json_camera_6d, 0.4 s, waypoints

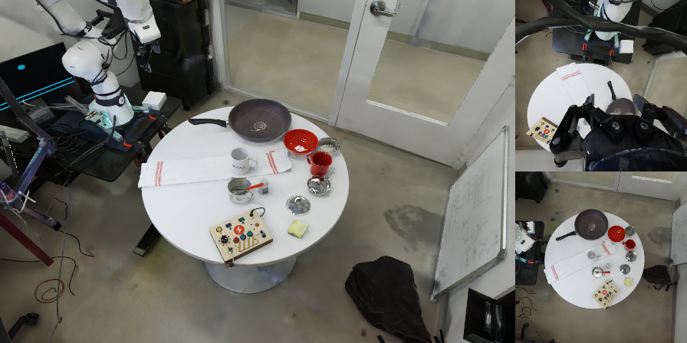R -375 -394 1134, -8 41 91, 23 -88 41, 87. Camera 1061, 0 -65 -76
{"arm": {"position": [-0.375, -0.394, 1.134], "rotation": [-0.969, -0.244, 0.028, 0.234, -0.881, 0.412], "gripper": 0.087}}

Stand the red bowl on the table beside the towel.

{"arm": {"position": [-0.254, -0.329, 1.192], "rotation": [-0.904, -0.361, 0.230, 0.422, -0.842, 0.335], "gripper": 0.077}}
